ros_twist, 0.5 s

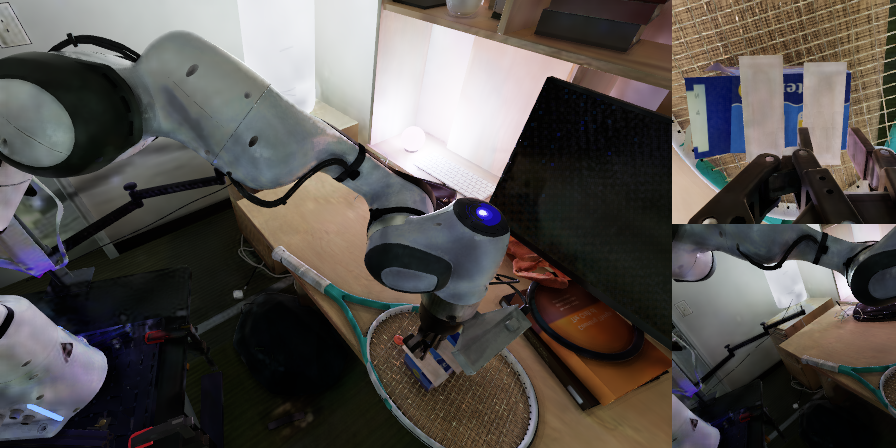R 679 -134 98, 0 0 -100, -95 -32 0, 33. Camera 432 -379 715, 19 70 -69, 97 -26 0

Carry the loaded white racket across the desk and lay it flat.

twist: {linear: {x: -0.081, y: 0.116, z: 0.011}, angular: {x: 0.01, y: 0.00, z: -0.12}}
gripper: {position: 0.032}
